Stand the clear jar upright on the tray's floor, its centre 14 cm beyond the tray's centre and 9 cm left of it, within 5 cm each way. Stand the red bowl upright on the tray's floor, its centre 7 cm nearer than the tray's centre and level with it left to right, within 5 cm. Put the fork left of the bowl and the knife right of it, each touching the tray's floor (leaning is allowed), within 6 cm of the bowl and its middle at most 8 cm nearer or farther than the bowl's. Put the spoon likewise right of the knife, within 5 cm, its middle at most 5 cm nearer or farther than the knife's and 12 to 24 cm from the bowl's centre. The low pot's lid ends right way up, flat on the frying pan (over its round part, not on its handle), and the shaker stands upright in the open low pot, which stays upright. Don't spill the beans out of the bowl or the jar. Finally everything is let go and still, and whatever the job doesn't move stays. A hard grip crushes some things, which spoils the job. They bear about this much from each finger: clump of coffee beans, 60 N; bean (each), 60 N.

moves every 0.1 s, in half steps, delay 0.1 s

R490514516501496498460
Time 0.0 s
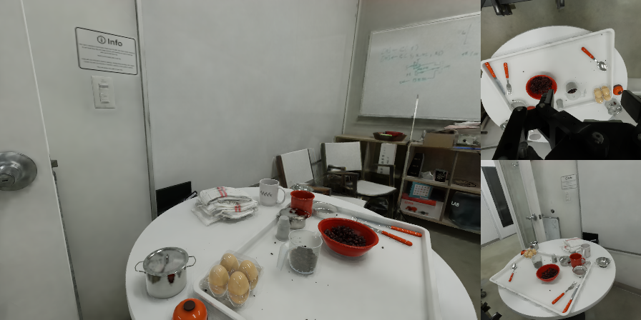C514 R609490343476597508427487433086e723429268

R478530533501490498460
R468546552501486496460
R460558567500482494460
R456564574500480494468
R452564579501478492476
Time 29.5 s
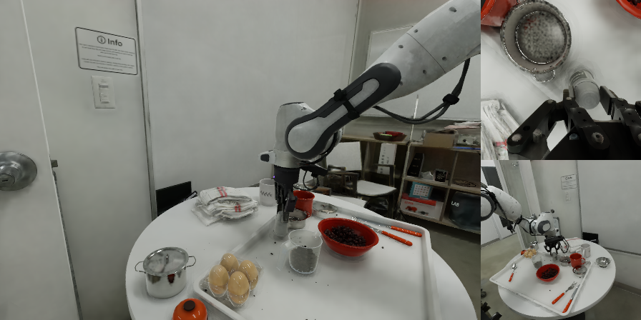C514 R532586422499600501518501402036e616467355

R543394534
R558426547495498496490
R566452556495496496490
R564482560495494496490
R560498560495494496490
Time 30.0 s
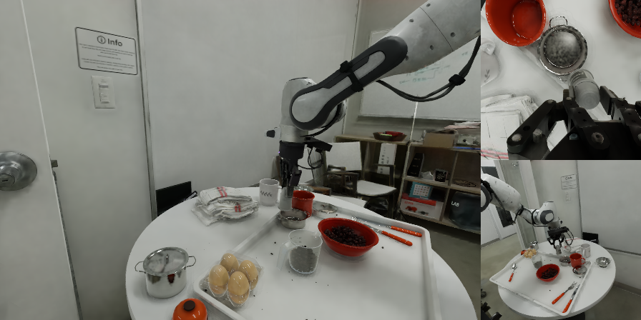C514 R538571432499600502516502401036e621460357

R543524546495494496490
R528546535495492496490
R513564517497492497490
R503568505496492499490
R496562499498492499490
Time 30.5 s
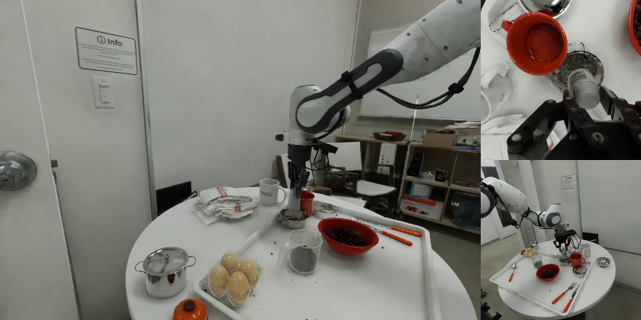C514 R546577441500600501515501401036e623464362

R491544501498494499490
R492532504499494502490
R492524504499494502490
R492520504499494502490
R495518503499494502490
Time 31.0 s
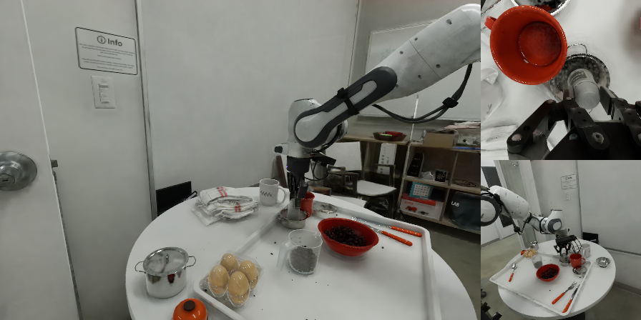C514 R546586441501600500516500401036e622471363

R495514503499494502490
R495514503499494502490
R495516503499494502490
R495514503499494502490
R495510503499494502490
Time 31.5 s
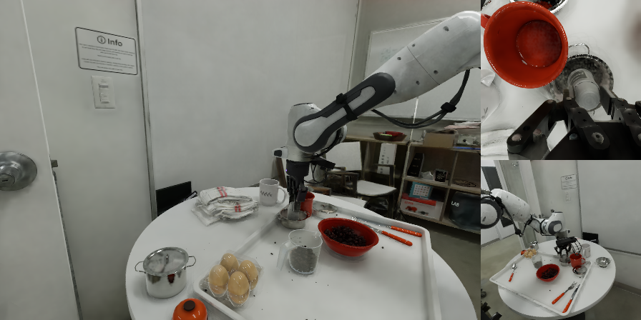C514 R546589441501600500516500401036e622473363

R496506501499494502490
R496502501499494502490
R496500501500494500490
R496498501500494500490
R497498501500494500490
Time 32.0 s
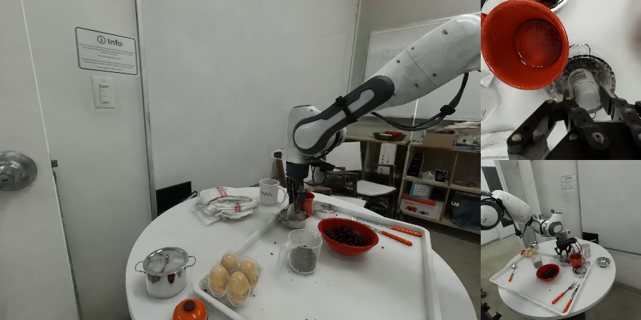C514 R546590441501600500516500401036e622474363

hold
hold
hold
hold
hold
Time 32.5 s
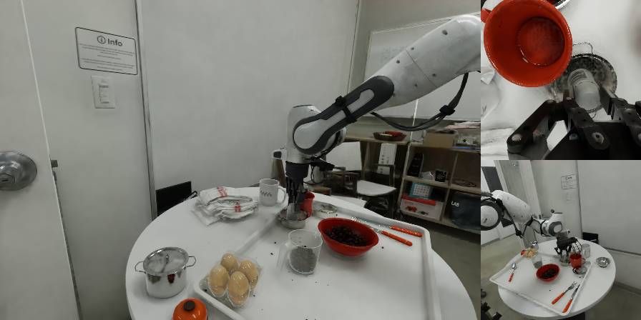C514 R545590441500600500518500402036e622475363

hold
R501498498498500499515
R501498498498500499515
R501498498498500499515
R501500498498500499508
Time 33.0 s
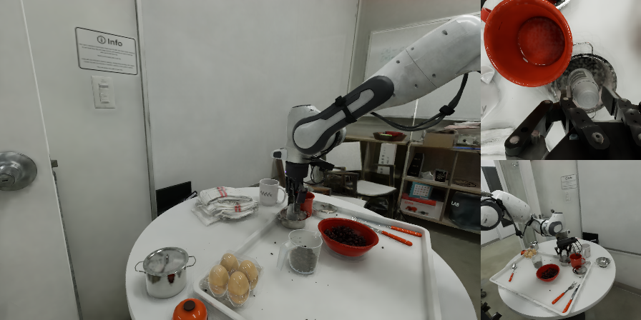C514 R545590441501600500519500402046e622475363

R499480497
R499460497
R499446489502506501486
R501436479502510501486
R502438450502514501489
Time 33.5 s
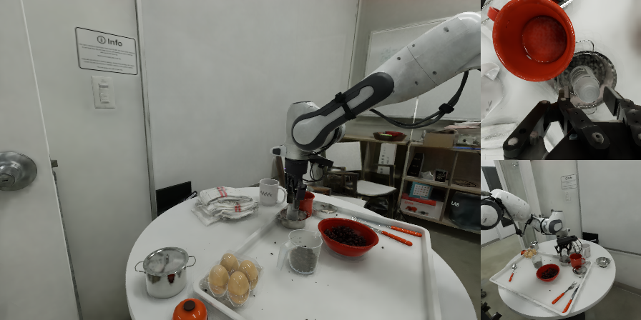C514 R544586442500600501519501402042e621473363

R507442424503518499500
R509452404503518499500
R514460395503518497500
R521466393505518497500
R525470394505518497500
